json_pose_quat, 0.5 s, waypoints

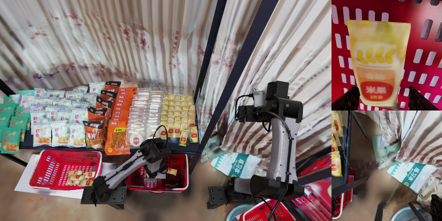R 273 -349 752, 46 1 -89, 1 -100 -1, 94. L 173 104 144, 18 8 -98, -98 -5 -18, 50. Camera -154 32 1415, 56 -2 -83, 0 -100 2
{"right": {"position": [0.273, -0.349, 0.752], "rotation": [0.006, -0.971, -0.004, -0.239], "gripper": 0.094}, "left": {"position": [0.173, 0.104, 0.144], "rotation": [0.089, -0.723, 0.684, -0.038], "gripper": 0.050}}

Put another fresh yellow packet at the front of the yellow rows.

{"right": {"position": [0.272, -0.349, 0.752], "rotation": [0.007, -0.971, -0.004, -0.239]}, "left": {"position": [0.181, 0.097, 0.136], "rotation": [0.084, -0.721, 0.685, -0.059], "gripper": 0.037}}
